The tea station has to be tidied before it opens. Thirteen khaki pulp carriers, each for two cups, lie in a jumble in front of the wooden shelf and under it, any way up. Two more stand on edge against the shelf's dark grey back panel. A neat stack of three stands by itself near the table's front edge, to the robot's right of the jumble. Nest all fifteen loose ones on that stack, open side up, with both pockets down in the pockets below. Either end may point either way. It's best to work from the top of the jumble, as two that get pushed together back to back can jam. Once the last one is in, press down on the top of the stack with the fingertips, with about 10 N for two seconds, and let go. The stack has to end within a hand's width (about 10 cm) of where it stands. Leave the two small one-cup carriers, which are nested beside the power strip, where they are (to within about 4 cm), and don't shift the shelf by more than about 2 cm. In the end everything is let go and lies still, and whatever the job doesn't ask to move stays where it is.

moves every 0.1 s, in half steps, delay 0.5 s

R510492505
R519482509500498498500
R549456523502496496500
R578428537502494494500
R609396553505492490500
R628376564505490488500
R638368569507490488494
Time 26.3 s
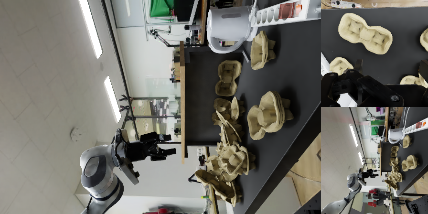C686 R665499265494598482578516561088e593405366

R640366571507490488494
R642370569509490489494
R644374565511490491500
R635386559511492491500
R625396552510492493500
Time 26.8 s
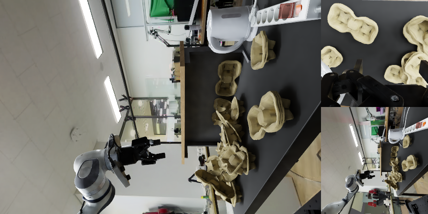C686 R684480274502598482574511566085e593405364

R596422538510494495500
R572442531508496497500
R543464519508500499500
R525478516508502501500
R513486513508502501500
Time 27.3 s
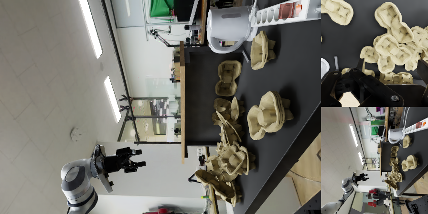C686 R707459285511598483569505572082e597403360

R509490513506502500500
R507490512
R507490512
R507490510
R508494507
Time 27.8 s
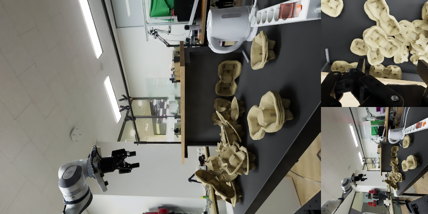C686 R714454287511598485568504573082e601401356

R506498502
hold
hold
hold
hold
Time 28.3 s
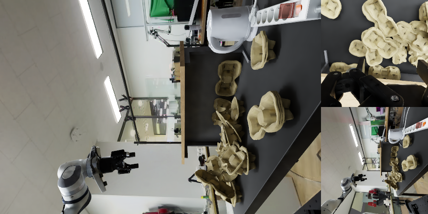C686 R714453288511598486569502572082e602401356

hold
hold
hold
hold
hold
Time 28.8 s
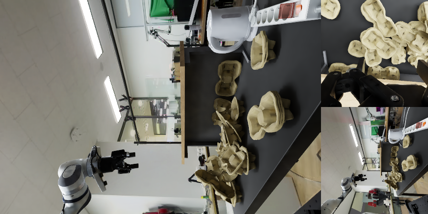C686 R715453288511599487569502573082e603400354

hold
R498506500500488500500
R498512500502478502500
R500538498504446506500
R500562494507420508500
R503598490511392511500
R507624486511374509500
R511648485512364503500
R513664485514362497500
R513672489512366493500
R509632491509400491500
R508634493509402489500
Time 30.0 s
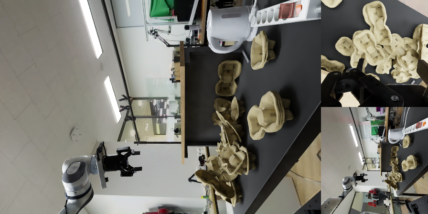C686 R715465288509600499516500599082e605400349

R506592496505430490500
R506616494507418484500
R504594494505436486500
R505626492507420482500
R503606492507436486500
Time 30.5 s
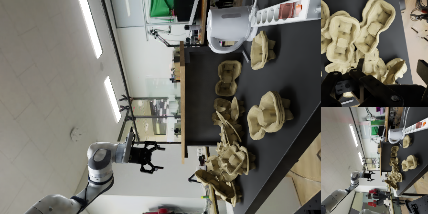C686 R716490286506599513451492587082e611399340

R503634492507424482500
R505656490509416479500
R505644492507424478500
R501626490505440484500
R501578490501464490500
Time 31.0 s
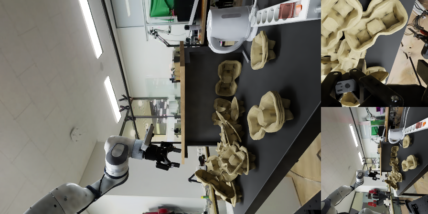C686 R717508286506597522417493555082e620400333

R501536492499480492500
R505508492499490492500
R505496492497494492500
R503496492496494494500
R500498494498494494500
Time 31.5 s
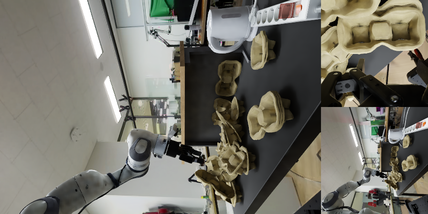C686 R717532286503595530401498516082e632403326

R498498496498496496500
R496498498
R496500500
R494500502
R494500504
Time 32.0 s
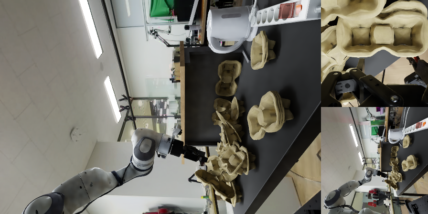C686 R718533285504595530401500512082e635404325

R494500504
R496500504
R496500504
hold
hold
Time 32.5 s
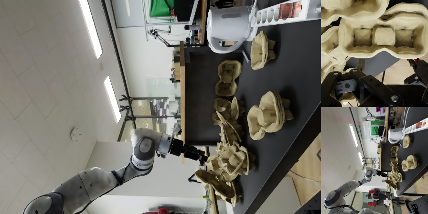C686 R718533285505595529401502511082e634404325

hold
hold
hold
hold
R502534498
R504568496
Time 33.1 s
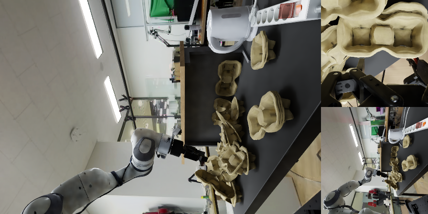C686 R718533285505596529401502511082e634404325

R506612496500500504500
R508650497501500508500
R514652501501500508500
R516642507502498506500
R519610511
R521580513
R523554512
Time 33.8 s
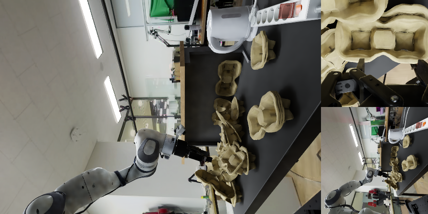C686 R717542285506596528401502513082e638406323

R524538508
R522528503
R520522501
R518516499
R518512497
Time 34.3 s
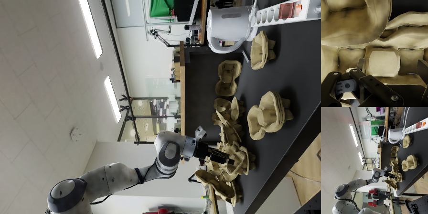C686 R717562288503596528401499512082e650412318

R518512497
R518512497
R518512499
R516514499
R514514499504498500460
R510512499504500500460
R504508498504500500460
R500502498502500500460
